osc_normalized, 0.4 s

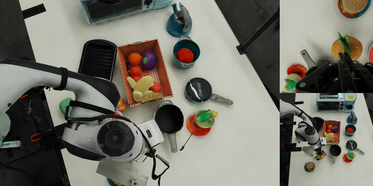R 516 -325 176, 12 -4 -99, -72 69 -11, 7. Camera 499 -375 963, 12 27 -95, 92 -39 0

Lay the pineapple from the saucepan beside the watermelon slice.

[0.001, 0.001, -0.087, 0.000, 0.000, 0.000, 1.00]
